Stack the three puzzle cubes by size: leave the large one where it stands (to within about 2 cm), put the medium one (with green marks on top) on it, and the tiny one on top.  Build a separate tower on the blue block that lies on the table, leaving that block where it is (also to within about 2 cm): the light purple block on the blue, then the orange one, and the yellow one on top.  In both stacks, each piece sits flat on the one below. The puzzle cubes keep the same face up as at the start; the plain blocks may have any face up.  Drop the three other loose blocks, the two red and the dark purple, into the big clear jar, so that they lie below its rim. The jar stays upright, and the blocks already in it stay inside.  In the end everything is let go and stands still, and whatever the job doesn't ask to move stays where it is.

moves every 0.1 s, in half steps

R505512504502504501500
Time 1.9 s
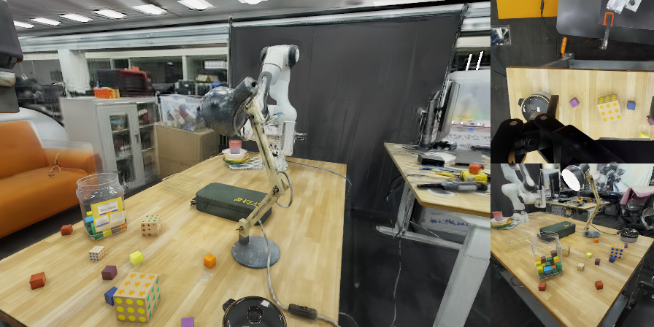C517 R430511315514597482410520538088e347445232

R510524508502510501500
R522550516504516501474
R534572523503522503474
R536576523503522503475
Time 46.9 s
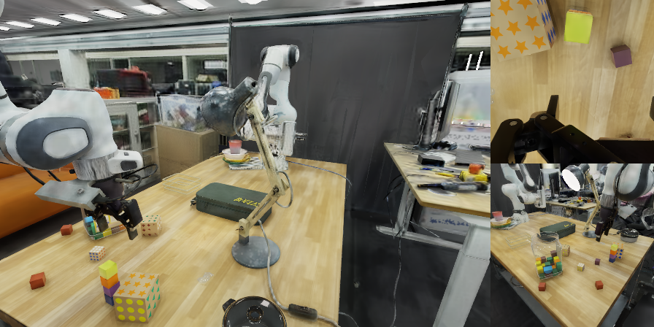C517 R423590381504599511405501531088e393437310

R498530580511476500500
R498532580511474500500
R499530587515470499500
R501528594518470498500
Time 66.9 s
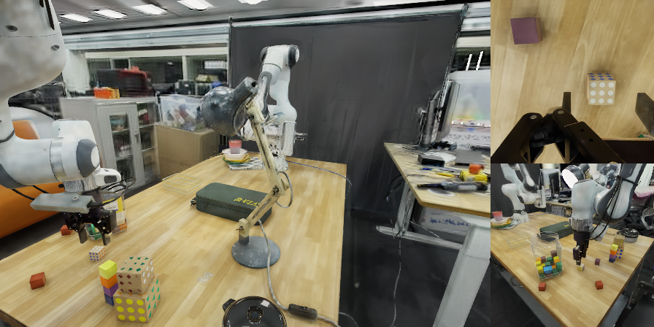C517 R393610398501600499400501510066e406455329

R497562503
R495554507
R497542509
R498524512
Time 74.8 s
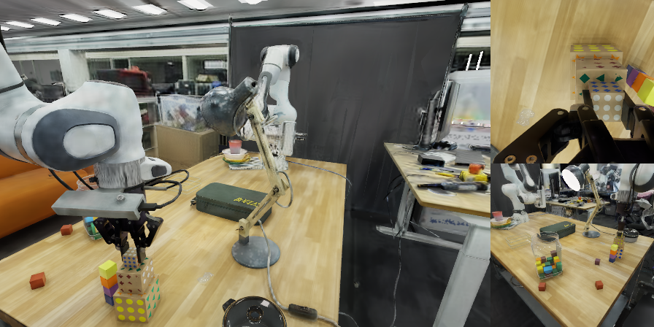C517 R442587357500600500400500508033e404434294

R501500498500500500520
R501502498500500500513
R501502498500500500505
hold
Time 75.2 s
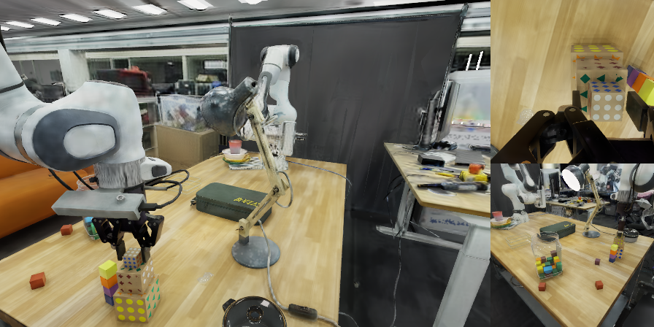C517 R442588357500600500400500508049e404434294

hold
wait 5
R500484500500500500516
R500470500500500500516
R500444500500500500514
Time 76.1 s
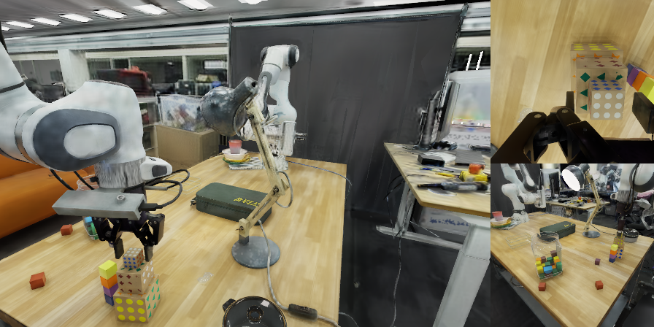C517 R442587358499600501400499509063e403434293

R499420497498498499505
R492418506
R482424515494494498500
R461454533494494498500
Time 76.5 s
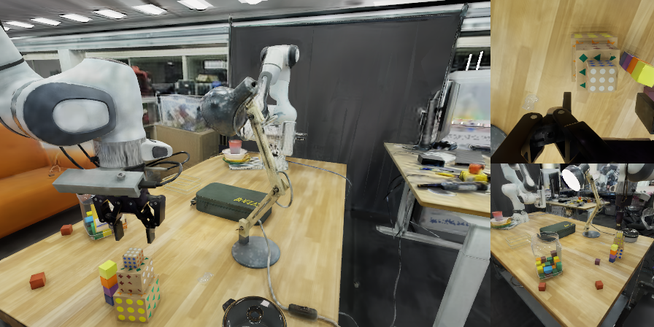C517 R442578361501600501400500509065e395431292

R447480547496494501500
R444500550
R438522550
R437540548
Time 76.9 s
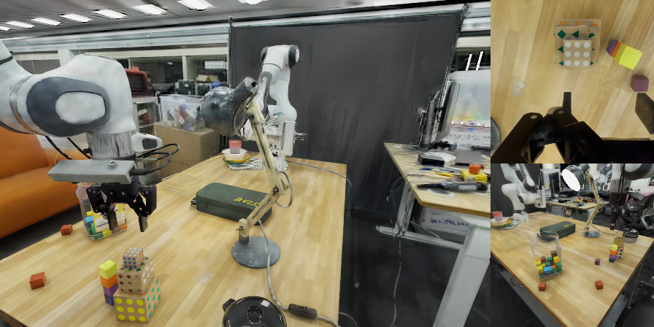C517 R435577368502600500400502506065e394431294

R434554549498498506500
R435568545
R439576540501498504500
R441582536
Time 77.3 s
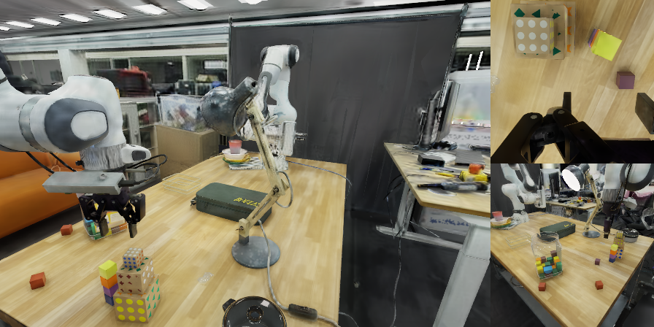C517 R425586374502600500400502505065e402435300

R441584535499498504500
R444578533
R452568530
R466550524
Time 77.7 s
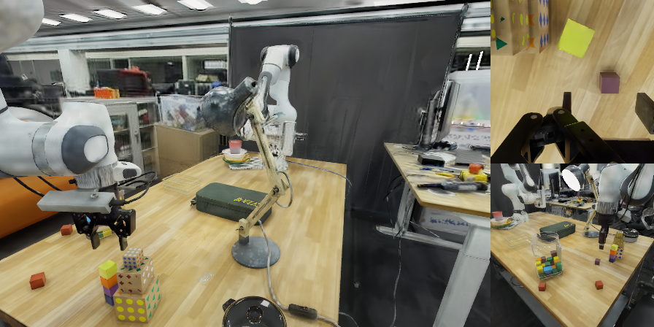C517 R417598377500600500400500504065e409442308

R476542521
R483534517
R486530516
R487526514
